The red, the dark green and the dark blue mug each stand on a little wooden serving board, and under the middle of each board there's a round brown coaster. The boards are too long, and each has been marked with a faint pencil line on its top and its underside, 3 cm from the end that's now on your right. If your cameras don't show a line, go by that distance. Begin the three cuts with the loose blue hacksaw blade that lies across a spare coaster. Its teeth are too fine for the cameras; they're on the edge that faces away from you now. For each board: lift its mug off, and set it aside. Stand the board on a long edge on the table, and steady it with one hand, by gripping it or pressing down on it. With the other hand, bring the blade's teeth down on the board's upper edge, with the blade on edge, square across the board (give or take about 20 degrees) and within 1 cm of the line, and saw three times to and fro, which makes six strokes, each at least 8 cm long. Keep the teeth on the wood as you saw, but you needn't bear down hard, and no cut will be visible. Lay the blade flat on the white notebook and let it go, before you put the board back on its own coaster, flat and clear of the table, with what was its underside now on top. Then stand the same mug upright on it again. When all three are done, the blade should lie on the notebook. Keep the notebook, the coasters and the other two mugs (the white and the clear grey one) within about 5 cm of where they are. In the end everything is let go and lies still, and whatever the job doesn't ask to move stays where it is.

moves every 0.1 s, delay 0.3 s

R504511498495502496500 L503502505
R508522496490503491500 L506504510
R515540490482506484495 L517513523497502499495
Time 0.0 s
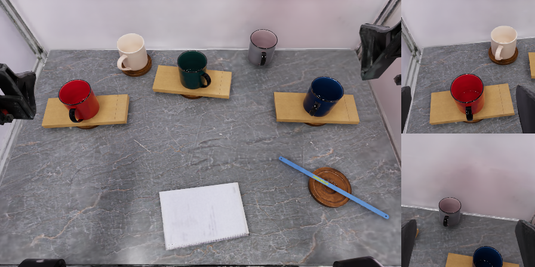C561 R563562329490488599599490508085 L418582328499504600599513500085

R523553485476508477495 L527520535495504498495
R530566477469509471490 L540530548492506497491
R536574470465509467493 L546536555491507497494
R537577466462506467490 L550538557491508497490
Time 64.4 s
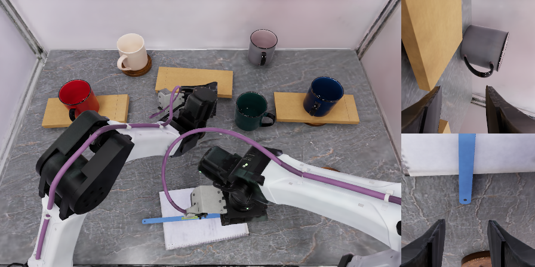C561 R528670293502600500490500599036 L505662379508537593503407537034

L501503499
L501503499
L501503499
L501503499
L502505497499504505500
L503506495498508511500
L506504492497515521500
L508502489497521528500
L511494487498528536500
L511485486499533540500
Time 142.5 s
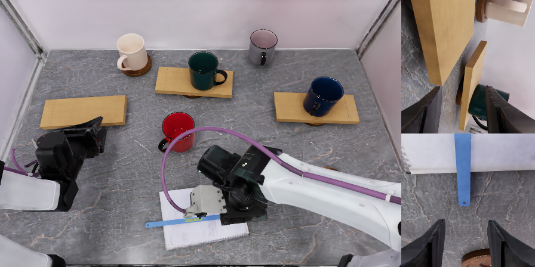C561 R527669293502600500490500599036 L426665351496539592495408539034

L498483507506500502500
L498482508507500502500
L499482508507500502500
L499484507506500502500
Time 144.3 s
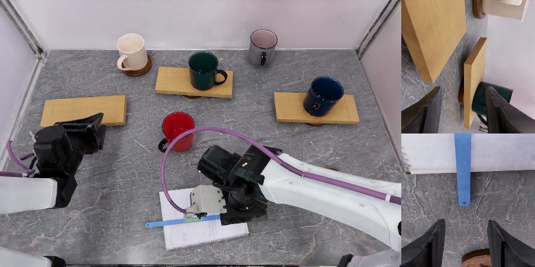C561 R527669293502600500490500599036 L429661353497540592505409540034

L538510480477531538500
L529515479477534539500
L524518478478536540500
L521522478478539540500
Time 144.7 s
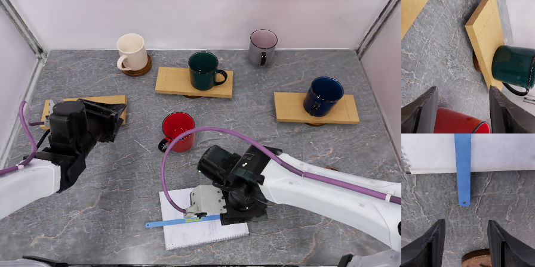C561 R527669293502600500490500599036 L444653355508549587538418543041

L519527477477541540500
L520527475477544538500
L519523475478545536500
L519520475479546534500
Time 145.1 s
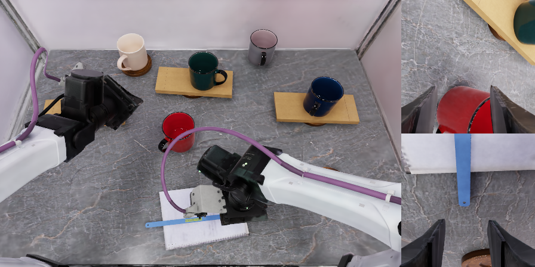C561 R527669293502600500490500599036 L454648356514562577576443532041

L518519475479547532500
L519518475480547530500
L518517476480547528500
L516515478482542524500
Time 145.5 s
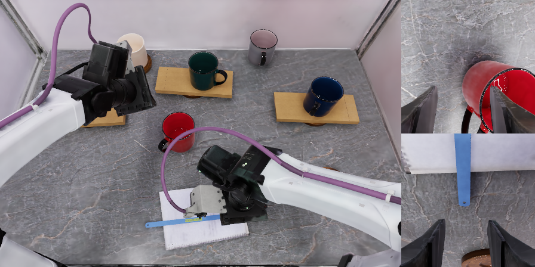C561 R527669293502600500490500599036 L463647357519576562597474502041

L515514480483537520500
L511515482486526514500
L508514485488517509500
L503515484489510506500
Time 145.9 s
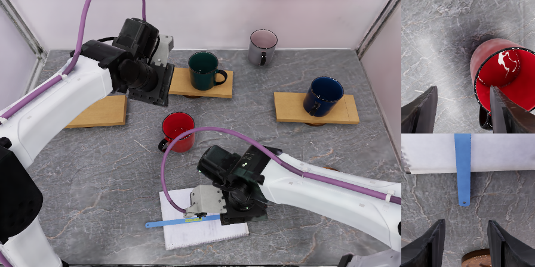C561 R527669293502600500490500599036 L471646358522586547593496463041

L500515485490506504500
L499515485491503503500
L500516485491502502500
L500516486491502501500
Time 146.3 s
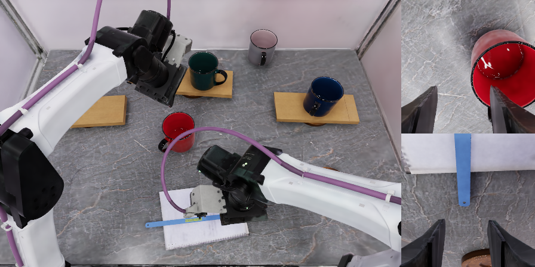C561 R527669293502600500490500599036 L474645358522589540586503448041

L500516486491502501500
L501514487492501501500
L500512490494501501500
L500507494496500501500
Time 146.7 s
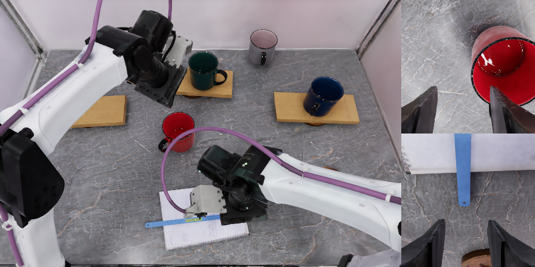C561 R527669293502600500490500599036 L474646357522590538585502447041

L500503497
hold
hold
hold
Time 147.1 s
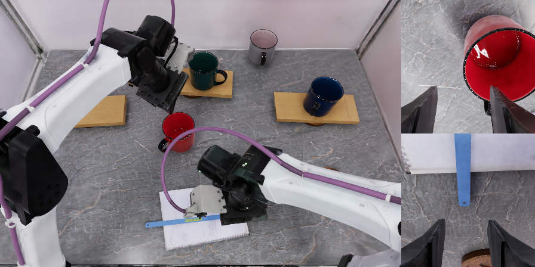C561 R527669293502600500490500599036 L474649355521592533584500446041

hold
hold
hold
hold
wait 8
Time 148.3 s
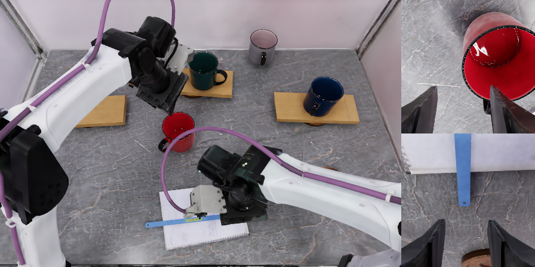C561 R527669293502600500490500599036 L474649354521592532584500446041

L502503504502500499500
L505508506504501498500
L506520506504501498500
L506533503503501499500
L504538500
L503537501501501499500
L501533502
L500531501501500500500
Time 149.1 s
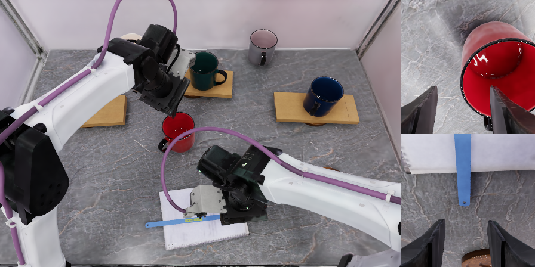C561 R527669293502600500490500599036 L476655355522592533584500446041

L498526499499500501500
L497521497
L497513498
L497510497
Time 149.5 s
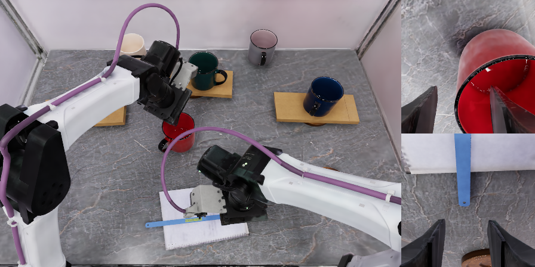C561 R527669293502600500490500599036 L476664355522592533584500445041

L497507497
L497506497
L496507496
L496507496
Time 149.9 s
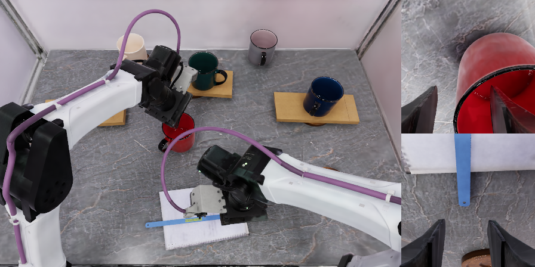C561 R527669293502600500490500599036 L476667355522592533584500445041

L496506496
L498502498
hold
hold
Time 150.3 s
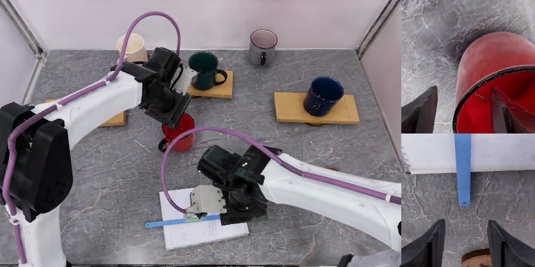C561 R527669293502600500490500599036 L476668354522592532584499445041

L499498501
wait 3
L500499500500500500460
L500499500500500500460
L500499500500500500473
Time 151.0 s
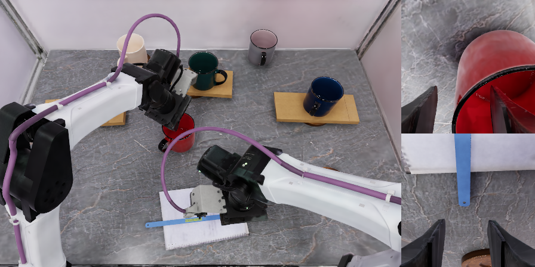C561 R527669293502600500490500599036 L476669354522592532584499445041

L501499499500500500494
L501499499500501500494
L501499499499501499494
L500495499
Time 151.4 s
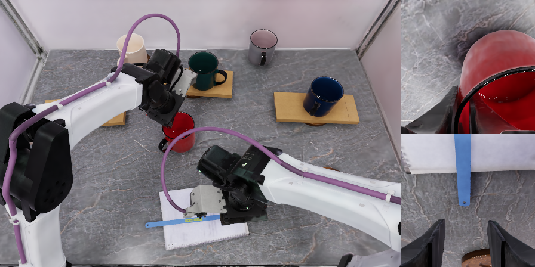C561 R527669293502600500490500599036 L475669354521592533584500445007

L501491498
L502481497
L502470496
L501455497499500498494
L503442502502499497494
L495437509505496495494
L485439512505492495494
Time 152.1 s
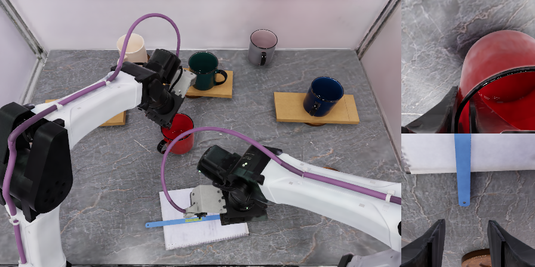C561 R527669293502600500490500599036 L474668352519594530584500445007

L464448514505486495494
L446453520505480495494
L433459523506476495494
L428464523506475496494
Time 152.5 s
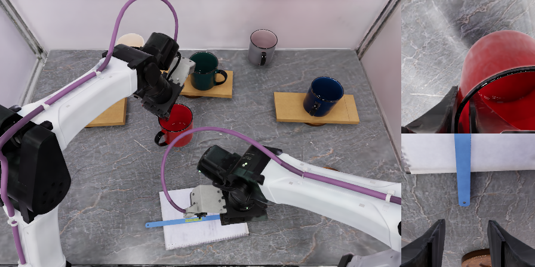C561 R527669293502600500490500599036 L473658354519593530585500447007

L428471521506477497494
L428478519505479498494
L428485519504481499494
L427489519504483499494
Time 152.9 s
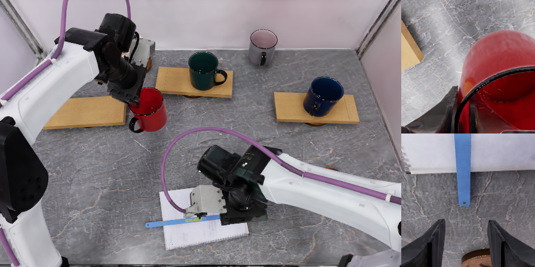C561 R527669293502600500490500599036 L452650360513592536595499468007

L427491520504484499494
L427493522505485500494
L433497526505487500494
L438501529505489500494
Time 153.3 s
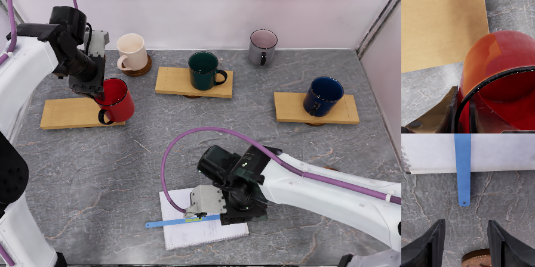C561 R527669293502600500490500599036 L427650364505592538599499490007

L454505527505492499494
L467507523506495499494
L484506518506499499494
L494504516507501499494
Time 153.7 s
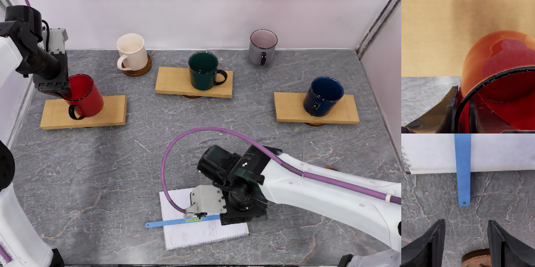C561 R527669293502600500490500599036 L405652368497592538600500507007

L500506513505502499494
L502511508503502499494
L502512505501502499494
L502513504501502499494
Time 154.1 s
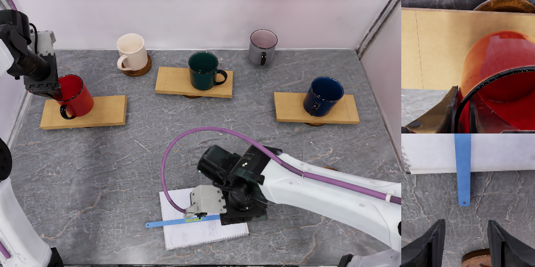C561 R527669293502600500490500599036 L398656370495592539599500511007

L501510504500501499494
L501508505
L501504506
L501502506
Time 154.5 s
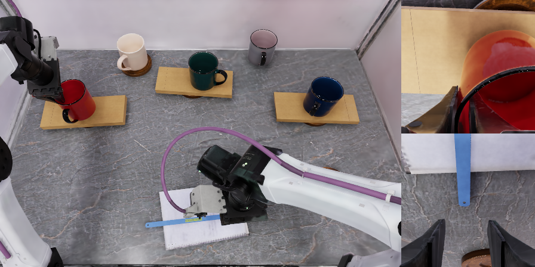C561 R527669293502600500490500599036 L398660369496593537599500511007

L501500507
L501500507
L501499507
L501499507
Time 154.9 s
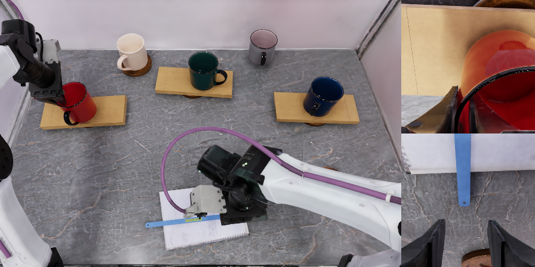C561 R527669293502600500490500599036 L398661368496593536599500511007

L501499506
L501500505
L501500503
L501500502
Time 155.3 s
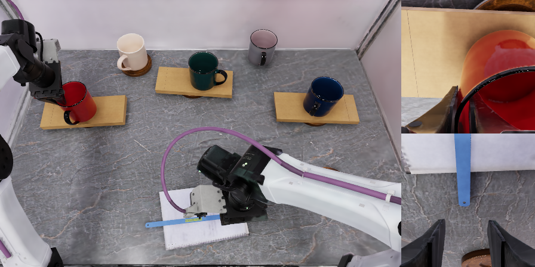C561 R527669293502600500490500599036 L398661369496593537599500511007

hold
hold
hold
hold
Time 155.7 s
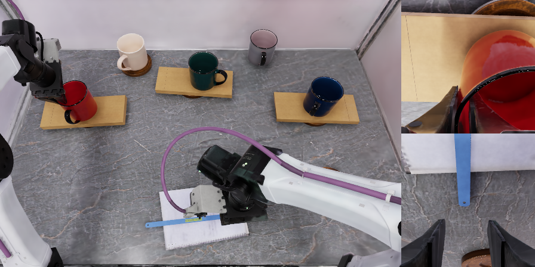C561 R527669293502600500490500599036 L398662370496592538599499510007

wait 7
R506498505500503501500
R511495509500507501500 L499500501
R523489521501516503500 L499501501500500501514
R532483532502524505500
R543476544504533507500 L499502501500500501521
R548471552505539509500 L499504499499500501510
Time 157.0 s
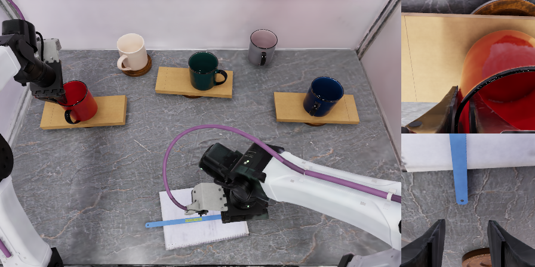C561 R529669295502600500494500600036 L399662370497592538599499510007

R551469555506543510500 L500505497498500501520
R551469555506544510500 L500505496498500501514
R550470554506544510500 L500502496499500500510
R550474555505544510500 L499498495
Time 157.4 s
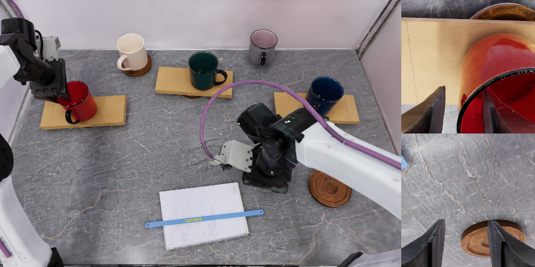C561 R544662310497600506529495595036 L399661371497592540599499510030

R551478555504545510505 L500487494502500501500
R551480555504545510505 L499476492504500501500
R550479555505545510500 L499461489506500501500
R550478556506545510500 L500449486508500501500
